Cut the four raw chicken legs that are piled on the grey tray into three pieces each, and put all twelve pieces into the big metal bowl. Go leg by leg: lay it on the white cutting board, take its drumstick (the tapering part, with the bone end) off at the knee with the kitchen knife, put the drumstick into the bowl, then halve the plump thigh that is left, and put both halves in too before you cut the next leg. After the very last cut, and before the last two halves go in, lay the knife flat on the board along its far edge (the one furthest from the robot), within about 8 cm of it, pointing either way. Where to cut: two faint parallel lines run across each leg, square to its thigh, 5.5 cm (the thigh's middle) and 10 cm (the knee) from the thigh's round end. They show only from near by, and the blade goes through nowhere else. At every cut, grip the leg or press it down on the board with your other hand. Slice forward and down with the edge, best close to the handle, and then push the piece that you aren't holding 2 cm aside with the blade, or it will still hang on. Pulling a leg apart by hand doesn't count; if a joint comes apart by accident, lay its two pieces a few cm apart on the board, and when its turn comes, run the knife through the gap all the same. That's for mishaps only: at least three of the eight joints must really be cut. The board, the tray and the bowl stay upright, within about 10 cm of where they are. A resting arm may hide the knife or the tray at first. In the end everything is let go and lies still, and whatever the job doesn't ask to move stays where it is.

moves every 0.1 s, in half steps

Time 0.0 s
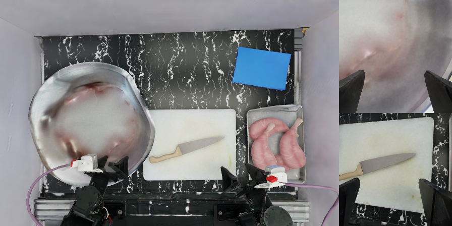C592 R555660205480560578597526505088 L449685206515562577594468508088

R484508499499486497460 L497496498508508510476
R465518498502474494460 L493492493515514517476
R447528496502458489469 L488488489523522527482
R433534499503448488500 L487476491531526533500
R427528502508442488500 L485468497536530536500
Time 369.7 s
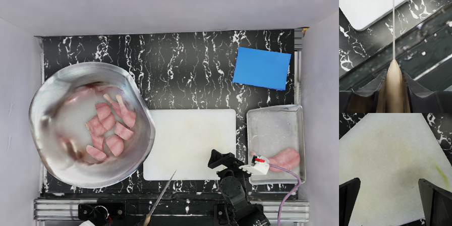C592 R553681208514572568581531450087 L479690146541564565584502445020

R598546461476522482500
R597548459474520481500
R614552455472524481500
R592548455473518482500
R588546455472516484500
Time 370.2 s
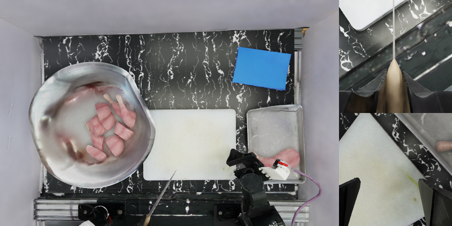C592 R569682207527574562572527436087 L479690146541564565584502445020

R586548454471514486500
R604550451468520486500
R586548454470514487500
R579548454469512489500
R577548453471512490500
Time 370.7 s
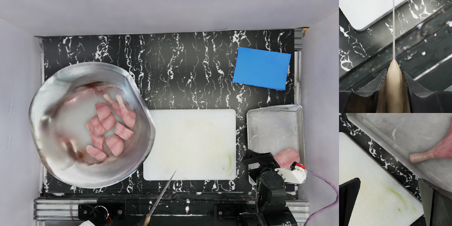C592 R585684204538575554563522425087 L479690146541564565584502445020

R594550449469518492500
R574548453471514493500
R571544458473512494500
R571544461473512494500
R589548460472518496500
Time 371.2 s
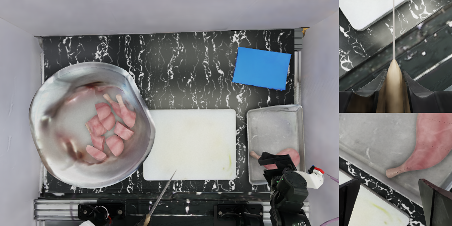C592 R601686200547577543552515416087 L479690146541564565584502445020

R571546465473514497500
R563548470475510498500
R553546475478508497500
R557546475478512497500
R551546474478510497500
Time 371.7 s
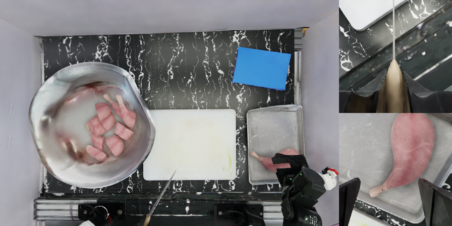C592 R613689197553578532542509410087 L479690146541564565584502445020

R543544475479508498500
R532536478482506498500
R524536478484506499500
R520538477481504500500
R521542476481506500500
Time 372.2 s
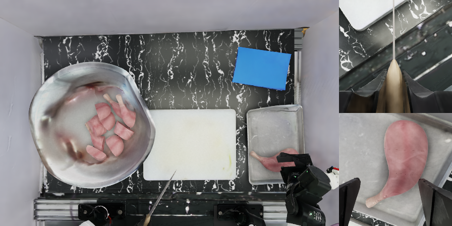C592 R618691197555578529538508408087 L479690146541564565584502445020

R520544473481506500500
R520544473481506500500
R522544471481506500500
R515544469479504498500
R511542469479504498500
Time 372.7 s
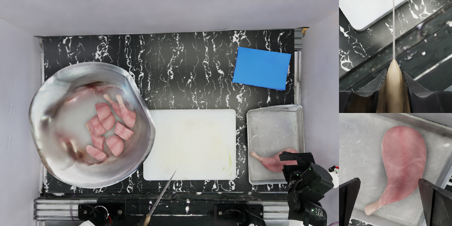C592 R621693197556578528536508407087 L479690146541564565584502445020

R507538468481502500500
R507536468481502500500
R505536467480502501500
R503536466480502501500
R503532471480502501500
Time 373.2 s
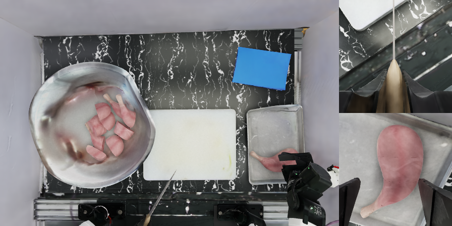C592 R621696196556579525535504406087 L479690146541564565584502445020

R501520477486500500500
R502508487493500500500
R499502490
R497500493
R496500495
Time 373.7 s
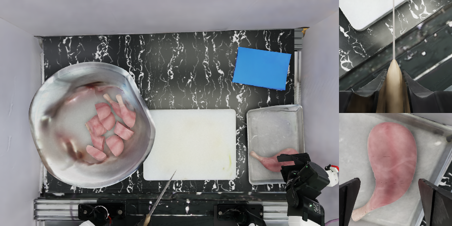C592 R622698194556580521535500406087 L479690146541564565584502445020

R497498498
hold
R499496502
R498496503
R498496503
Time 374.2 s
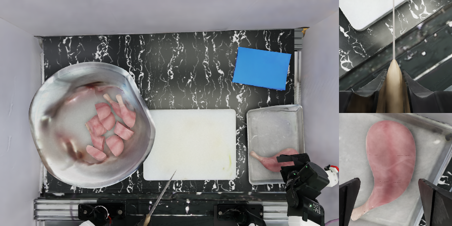C592 R621698193556580520535499406087 L479690146541564565584502445020

R498498503
R499498502
hold
hold
R499516497
R501532491
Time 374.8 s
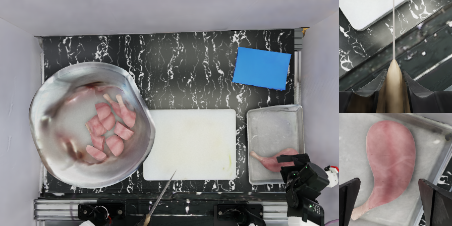C592 R621699192556581520535499406087 L479690146541564565584502445020

R503546492
R508546503
R511528517507498497500
R510526521507498497500
R509526518507498497500
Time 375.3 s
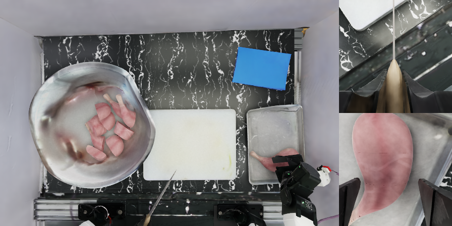C592 R621706190556581519534498406087 L479690146541564565584502445020

R507530514
R506526513
R507522514
R507522512
R507524512
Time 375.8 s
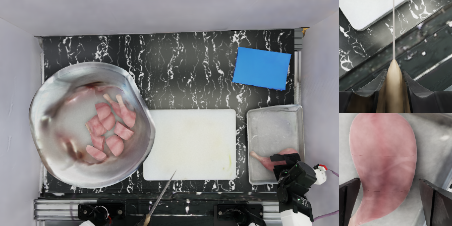C592 R621710191556580520535500406087 L479690146541564565584502445020

R505524511
R504522508
R504516508
R504510505
R504508505
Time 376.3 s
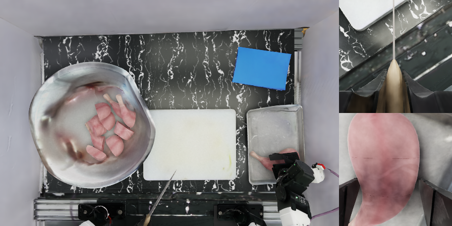C592 R621712191556580521535500406087 L479690146541564565584502445020

R504508505
R504508505
R502508504
R502508501
R498508499
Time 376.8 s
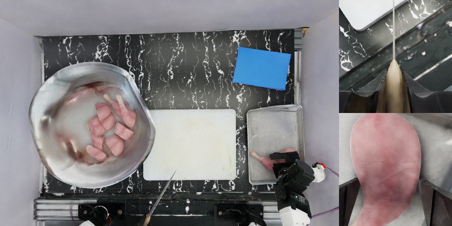C592 R622712192557579522535501406087 L479690146541564565584502445020

R497508498
R497508498
R495508497
R495508497
R493508496
R493508496
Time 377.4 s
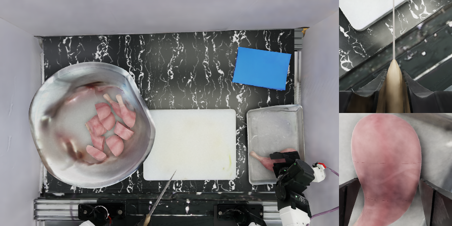C592 R622712193557579522535501406087 L479690146541564565584502445020

R495508497497500505460
R493508496497500505460
R494508494495500504460
R493508496497500505460
R493508496497500505460
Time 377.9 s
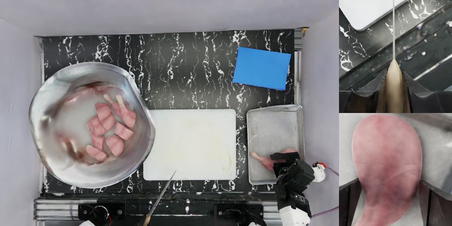C592 R622712193558579522535500406080 L479690146541564565584502445020

R494508494
R493486496
R493464496
R493420496
R493378496
R491360503503498499490
R492354516511496495490
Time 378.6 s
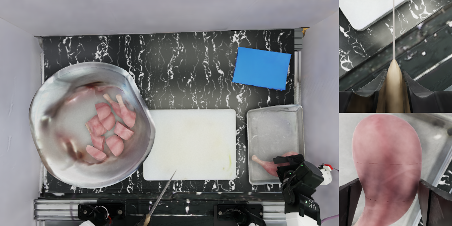C592 R621701191554582518536497407080 L479690146541564565584502445020

R477390516511480495490
R461426512507464497490
R443448517507450497490
R436456525509442497490
R432464527511440495490
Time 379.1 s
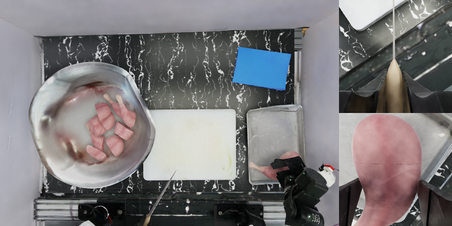C592 R613693192549582529554497416080 L479690146541564565584502445020

R431472524509438497490
R433474525509438497490
R434472528511438498490
R432470530514438497490
R429468532514438497490
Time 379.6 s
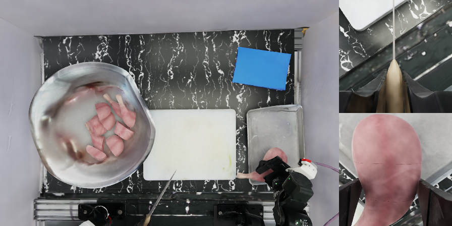C592 R600694193534584542580497440080 L479690146541564565584502445020

R429468532516438498490
R427468534516438498490
R427470531514438500490
R427470531516438501490
R426468532516438501490
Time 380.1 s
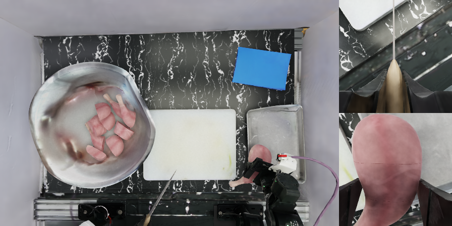C592 R588694195516585551596498472080 L479690146541564565584502445020

R424468531518438502490
R422466535518436502490
R422466535519436503490
R421466536519436503490
R419464540520436506490
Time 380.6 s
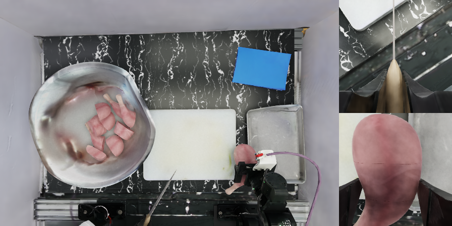C592 R576695195497586552600499507080 L479690146541564565584502445020

R417464541520436506490
R415462545522436507490
R414456546523436508490
R411450551524436511490
R410444553526434512490
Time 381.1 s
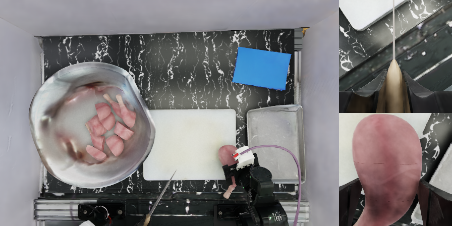C592 R565698195479588543591502540080 L479690146541564565584502445020

R408438556527434513490
R405438557529434514490
R403440553528434516490
R405448550525434517490
R407452546524432518490
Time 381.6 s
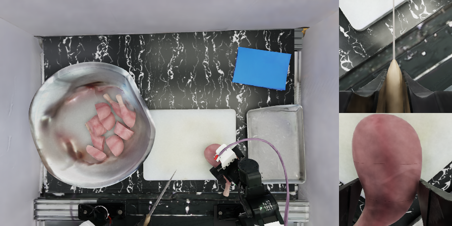C592 R553699198463587533572504569080 L479690146541564565584502445020

R414464544524432518490
R420476541524432518490
R427488538523432520490
R432492537523434520490
R440480537523446520490
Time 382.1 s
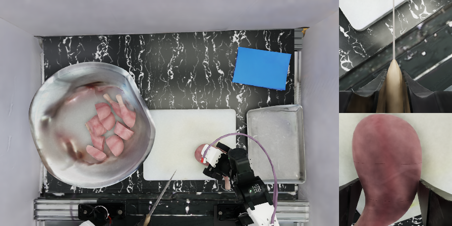C592 R546706199453587517545507589080 L479690146541564565584502445020

R444474537524460521490
R447470537522474522490
R450476532520480520490
R456478526517486518490
R460482521515488517490
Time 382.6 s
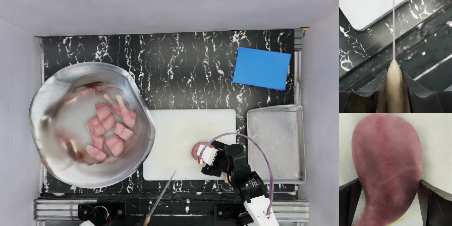C592 R544708202449585516535503593080 L479690146541564565584502445020

R464486515511490517490
R466490511509490516490
R468494508507490514490
R470496506507490514490
R471494505506492513490
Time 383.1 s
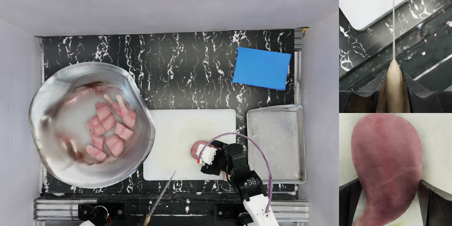C592 R543709203448584517535502594080 L479690146541564565584502445020

R471494505506492513490
R471494505506492513490
R471494505506492513490
R471494505506492513490
R471494505506492513490
R471494505506492513490
R471494505506492513490
R471494505506492513490
R471494505506492513490
R471494505506492513490
R471494505506492513490
R471494505506492513490
R471494505506492513514
R471494505506492513509
R471494505506492513509
R474494502505492511500
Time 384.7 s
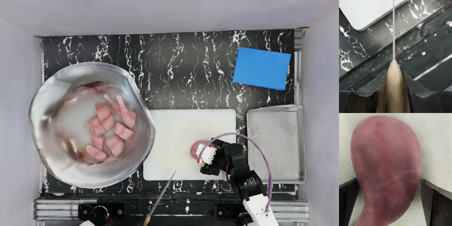C592 R542709204447583518534501594087 L479690146541564565584502445020

R477494499503492509500
R479494498502492508500
R482494498502494508500
R491472496500496507500
R501450496499496504500
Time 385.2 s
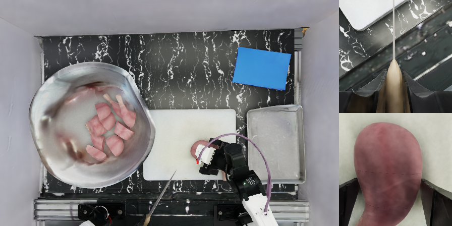C592 R540709204444581518532501595088 L479690146541564565584502445020

R512428493
R522404495501500503500
R521410494493514503500
R521432494486530503500
R518460491477542502500
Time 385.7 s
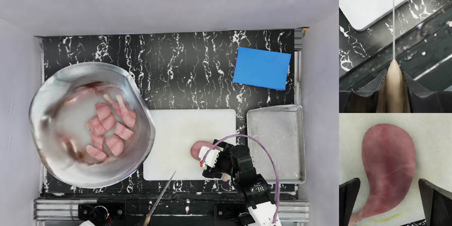C592 R542700204444581518535504594088 L479690146541564565584502445020

R519474489471552500500
R521472497472558498500
R524472504473560497500
R524472507475562498460
R527474506473564497460
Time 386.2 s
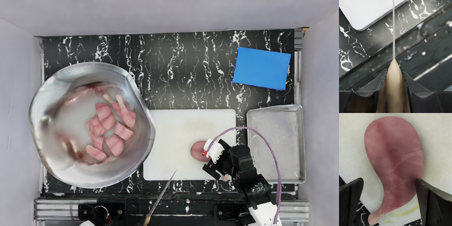C592 R543700201448584518559519579064 L479690146541564565584502445020

R527476506473564497460 L513498509
R527476506472564496460 L527496518501498498490
R526478508474560495460 L551494531501496498490
R526480505474558495469 L573490541502494497490
R524482507480550494491 L577486536
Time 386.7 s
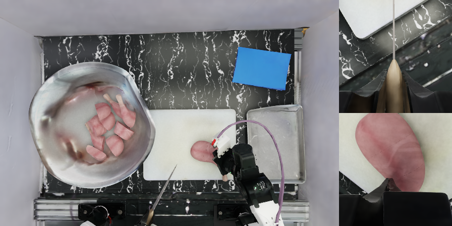C592 R545700200454587519579529554000 L484691151536563568586505450020

R523480505482546495500 L589478532500500493490
R523480508482546495500 L596476532499502490490
R523478508483544493500 L598476536499500490490
R523478508483546493500 L601478540499500490490
R524480507483546493500 L601476543499500490490
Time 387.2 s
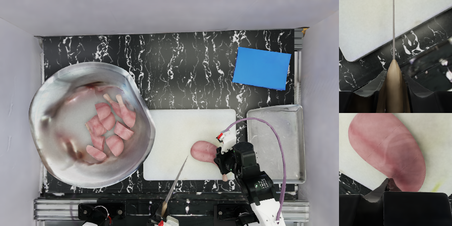C592 R547700200459589518588533533000 L497689159533562571588506453020

R524480507482544495500 L601474543499500490490
R524480507482546495500 L603474544501498488490
R524480507482546495500 L603474544501498488490
R523480505483544493500 L598476544501498488490
R523480505483544493500 L598476548501498488490
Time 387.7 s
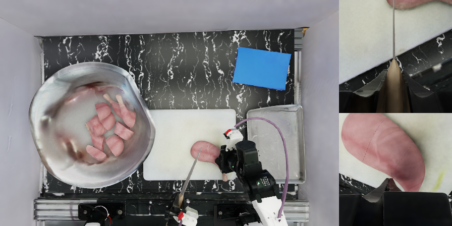C592 R548700199463592516593536510000 L512688168530560574590506458020

R523480505481544492500 L598478551501496488490
R523480505483544493500 L597480550501496488490
R524478504483544493500 L588492544501498488490
R524480504484540495500 L572502536499502490490
R523480505486536493500 L558506531499502490490
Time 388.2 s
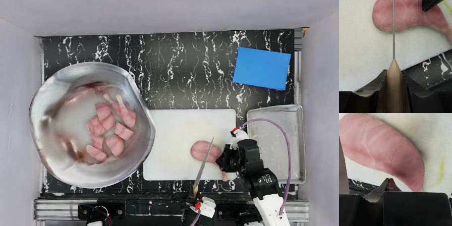C592 R549700199467593513593535488000 L525689176528559576592507461020

R522480507488532492500 L552504527498504489490
R520480506490526493500 L551496524499504487490
R520480506493522493500 L546490518497504486490
R520480506493522493500 L543490514499504487490
R520480506493522493500 L540492512499504487490
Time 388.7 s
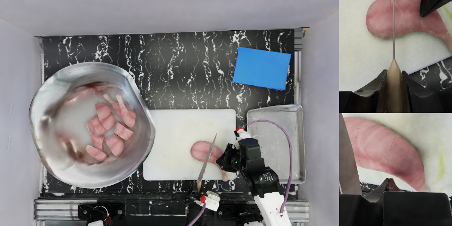C592 R550700199468594511591534477000 L529692179528559576592507461020

R520480506493522493500 L539496514498504489490
R520480506493524493500 L538496515498504489490
R520480506493524493500 L539496517498502489490
R520480506494520494500 L536490514499502487490
R519480508496516492500 L532486509499502487490
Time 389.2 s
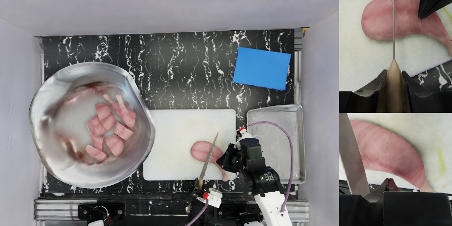C592 R550700198469595510589532469000 L531694180527559576592507461020

R519480508497512493500 L529484507499504487490
R517480507498510492500 L526482508499504487490
R517480507500510493500 L526482508499504487490
R516482505500508493500 L524484507498502489490
R511488502501506496500 L522486507498502489490
